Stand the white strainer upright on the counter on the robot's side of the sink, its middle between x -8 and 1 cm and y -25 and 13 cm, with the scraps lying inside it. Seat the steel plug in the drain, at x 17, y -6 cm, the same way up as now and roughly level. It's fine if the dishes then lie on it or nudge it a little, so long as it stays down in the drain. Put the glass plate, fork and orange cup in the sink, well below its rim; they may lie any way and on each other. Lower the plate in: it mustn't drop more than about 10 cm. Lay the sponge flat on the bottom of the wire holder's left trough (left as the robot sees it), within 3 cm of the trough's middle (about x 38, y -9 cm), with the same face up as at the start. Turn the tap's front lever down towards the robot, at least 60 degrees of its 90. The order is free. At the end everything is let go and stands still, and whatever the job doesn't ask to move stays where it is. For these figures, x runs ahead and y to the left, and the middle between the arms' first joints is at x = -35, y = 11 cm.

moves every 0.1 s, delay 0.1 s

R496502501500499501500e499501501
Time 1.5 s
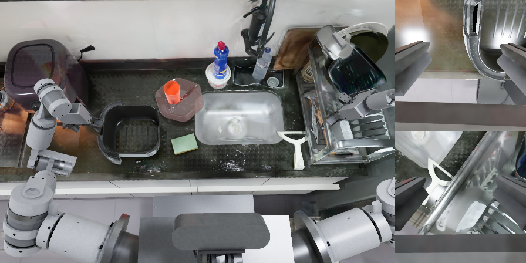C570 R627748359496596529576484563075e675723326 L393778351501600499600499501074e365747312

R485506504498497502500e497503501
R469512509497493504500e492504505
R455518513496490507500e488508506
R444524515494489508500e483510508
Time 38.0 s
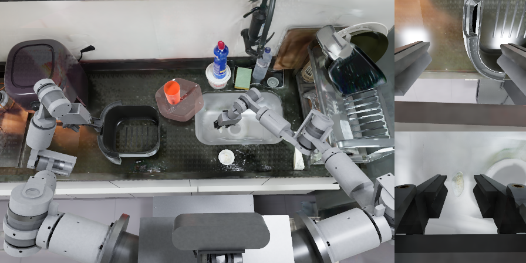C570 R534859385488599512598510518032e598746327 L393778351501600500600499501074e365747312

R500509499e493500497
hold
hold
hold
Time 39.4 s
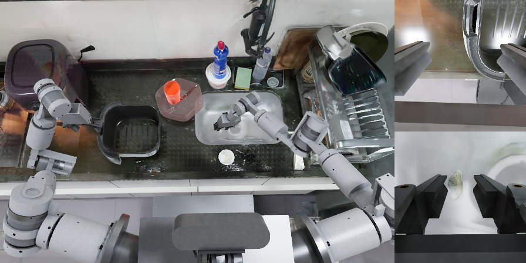C570 R535863385488599512598510518032e595746326 L393778351501600500600499501074e365747312

R500500500500500500474
R500500500500500500485
hold
R500500500500500500507
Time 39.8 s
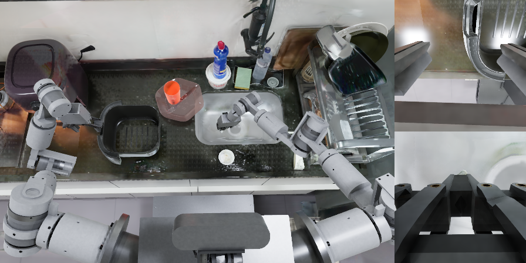C570 R535863385488599512598510518001e595746326 L393778351501600500600499501074e365747312

hold
hold
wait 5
R500494500500500500531
R500488500500500500531
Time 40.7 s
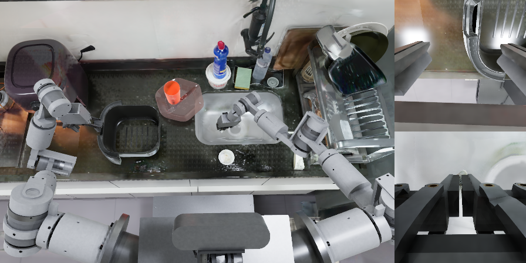C570 R534862384488599512598510518008e595746326 L393778351501600500600499501074e365747312

R500487500500500500521
R501487501
R500486500
R501486500
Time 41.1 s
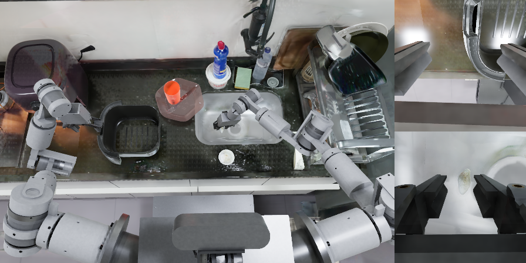C570 R534857384488599511598510519033e599746327 L393778351501600500600499501074e365747312

R501491501
R501497501
R500499500
hold
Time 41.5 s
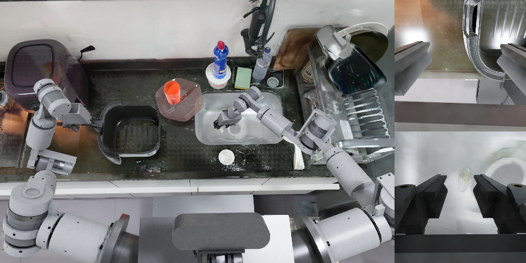C570 R534854384488599511598510519033e601746328 L393778351501600500600499501074e365747312

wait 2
R501500501500498500500e501500501
R504500502501494499500e503499502
R504500502501494499500e504499502
R502500501501497500500e502499501
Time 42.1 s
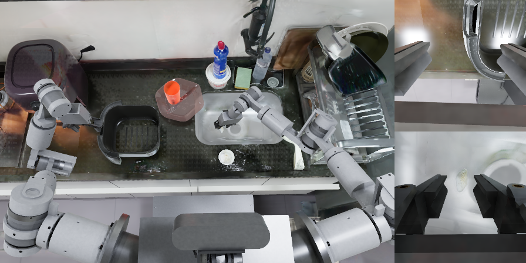C570 R535854384488599511597509523033e602746328 L393778351501600500600499501074e365747312

hold
hold
hold
hold
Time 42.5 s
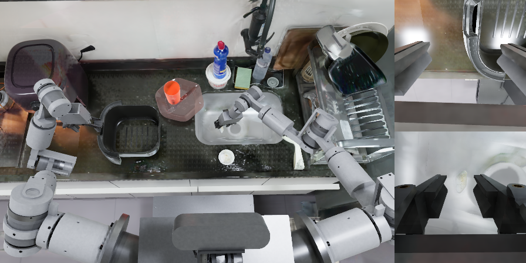C570 R535853385488598512596509525033e602746328 L393778351501600500600499501074e365747312

R499510500e491500498
R499529499500498500500e480502492
R501531498e478503491
R500514497e488501495
R499503498
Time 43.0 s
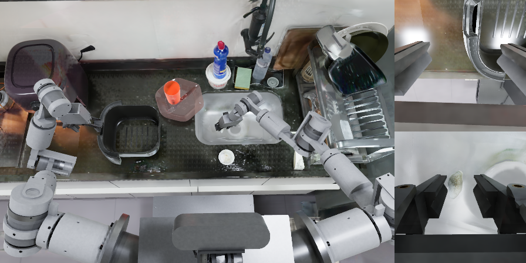C570 R536863385488599512596509526033e598747326 L393778351501600500600499501074e365747312

R500500500
hold
hold
R499500500500499499474
R500500500500499499474
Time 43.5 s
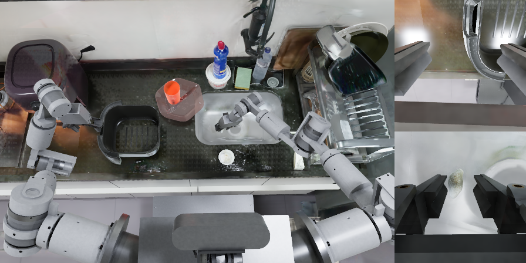C570 R536863384488599512596509526028e597747326 L393778351501600500600499501074e365747312

R499500499500500500484
hold
R501500500500500500507
R500500501500500500506
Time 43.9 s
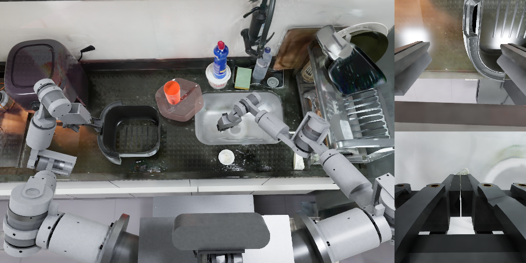C570 R535863384488599512596509527001e596747326 L393778351501600500600499501074e365747312

R500500501500500500505
R499500499500500500505
R500500500500500500505
R500500500500500500505
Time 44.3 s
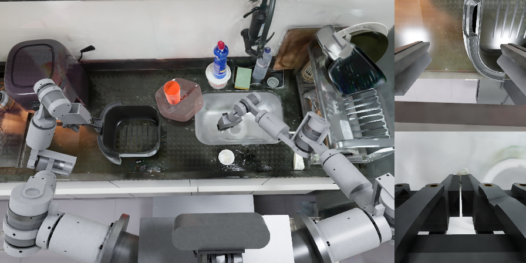C570 R536863384488599512596509527002e597747326 L393778351501600500600499501074e365747312

R500500500500500500505
R500500500500500500505
R500494500500500500531
R500488500500500500531
R501486501500500500521
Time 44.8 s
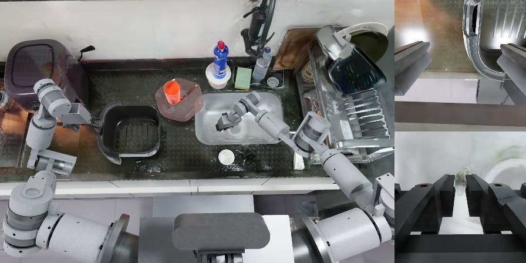C570 R535862384488599512596509527013e597747326 L393778351501600500600499501074e365747312

R501487500500500500505
R501487500
R501486501
R501490501
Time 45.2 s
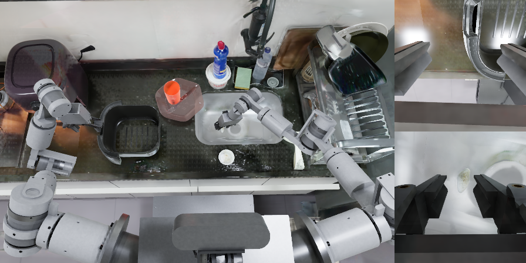C570 R535855384488599512596509527032e601747328 L393778351501600500600499501074e365747312

R501497500
Re497502497
Re497502497
hold
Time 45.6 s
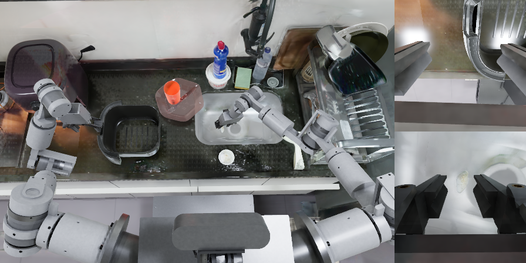C570 R536853385488598512596509526032e603747328 L393778351501600500600499501074e365747312

hold
hold
hold
R498507501500503499500e491500498
R497522501501510497500e474499493
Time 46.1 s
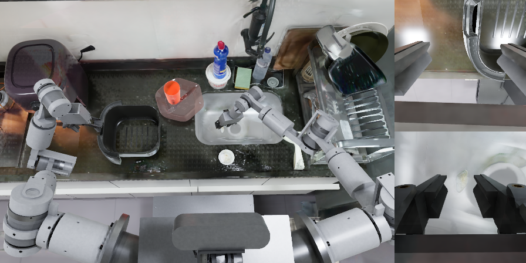C570 R536854385488599512596509525032e601747327 L393778351501600500600499501074e365747312

R498531499503514495500e464499489
R499524498503510496500e471499490
R498509499501503499500e487499495
hold
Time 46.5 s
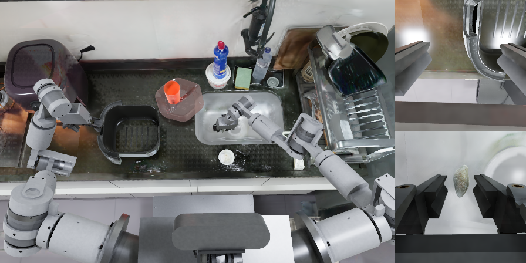C570 R535864384495599516599503511032e591747324 L393778351501600500600499501074e365747312

hold
hold
hold
R501500500500500500474
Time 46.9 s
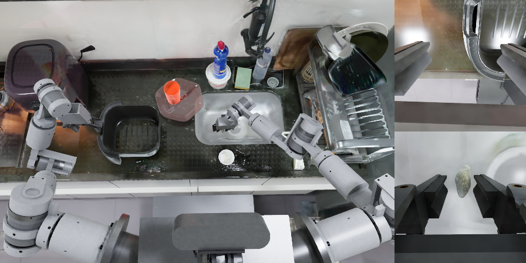C570 R535864384495599516599503511032e590747323 L393778351501600500600499501074e365747312

R500500500500500500474
R500500500500500499484
hold
hold
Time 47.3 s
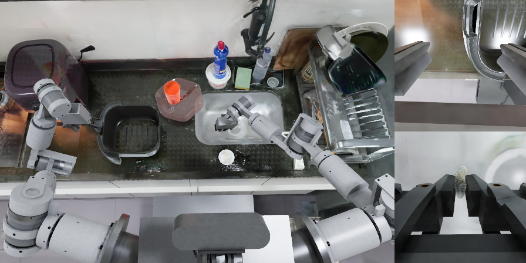C570 R535864384495599516599503510011e590746324 L393778351501600500600499501074e365747312

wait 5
R498496498499501501490e503501501
R491486493498503501490e505499503
R484474486496507501490e505497505
R481461482495509501490e506496507
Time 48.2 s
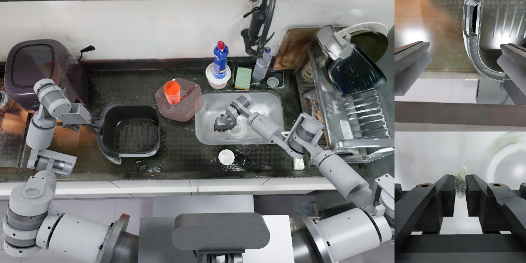C570 R532860381496599514600504506011e591746324 L393778351501600500600499501074e365747312

R483450481495511501490e508495508
R489443481496512500490e510494509
R497439482498513498490e510493510
R504439484500513497504e509493510
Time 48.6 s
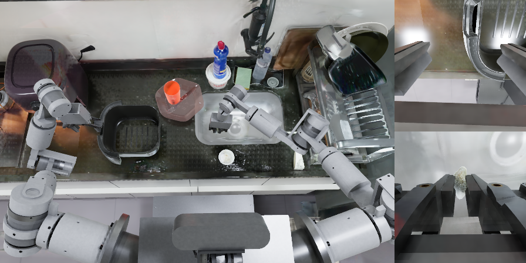C570 R527838372497600508599504487011e593743328 L393778351501600500600499501074e365747312

R510443487502513497490e509494509
R514452490503512497500e508495507
R513464493503509498504e506496505
R509479497502505499500e504498503
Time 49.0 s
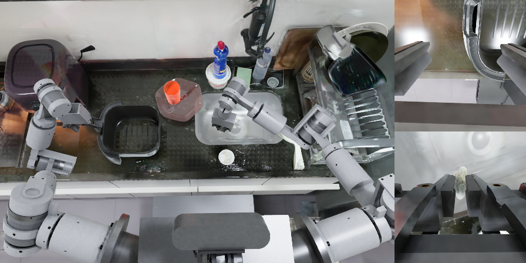C570 R531815367503599511595500468011e596741331 L393778351501600500600499501074e365747312

R503492499500501499490e501499501
hold
R500500500500500500504
hold
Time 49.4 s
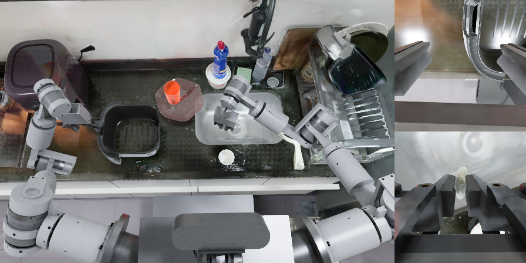C570 R532811367504599512594500465011e597740332 L393778351501600500600499501074e365747312

R500500500500500500490
R500500492500502500490e502504497
R502501472500505500504e505513490
R505502450501508500500e508522482
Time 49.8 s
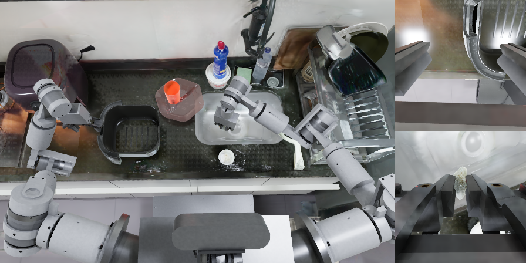C570 R533811365505599512592500462011e598742331 L393778351501600500600499501074e365747312

R509501436501511501500e509527476
R512499435501511502490e510526474
R512498446501510502490e508521477
R509499466501506501504e504513485
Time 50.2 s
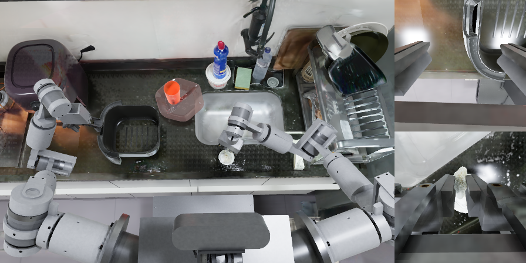C570 R537810339505599513585503447011e601751322 L393778351501600500600499501074e365747312

R504500487e501505494
R501500498
R500500500500500500490
hold
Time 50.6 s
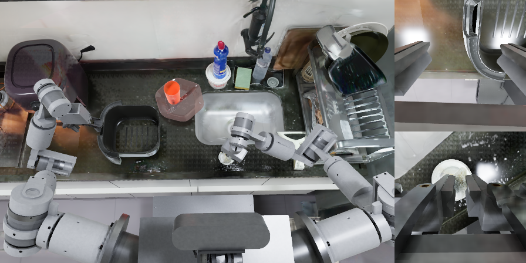C570 R539810333505599514583504444011e602754319 L393778351501600500600499501074e365747312

R500500500500500500504
R500509499e502503497
R499527498e506509490
R500531497499500500490e507510488
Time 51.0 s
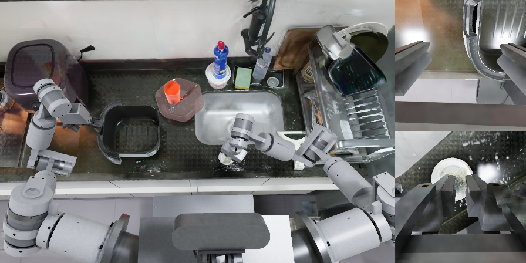C570 R538813333504599514583505444011e603755318 L393778351501600500600499501074e365747312

R501516498e503505494
R500503499500500500504
hold
hold
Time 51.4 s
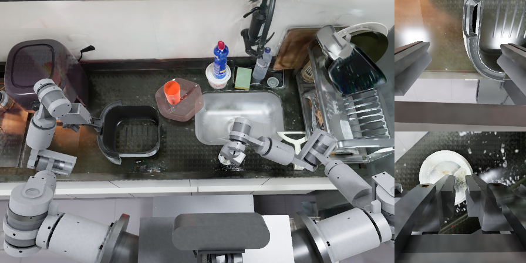C570 R539820332505599513583503444011e604757315 L393778351501600500600499501074e365747312

R500500500500500500490
R500494500500500500540
R500488500500500500540
R500486500500500500540
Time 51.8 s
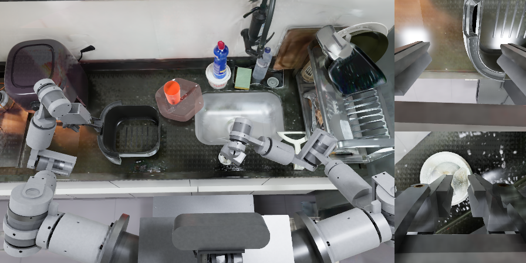C570 R539818332505599513583503444027e604757316 L393778351501600500600499501074e365747312

R500486500500500500534
R500491500500500500521
R499497500500500500511
hold
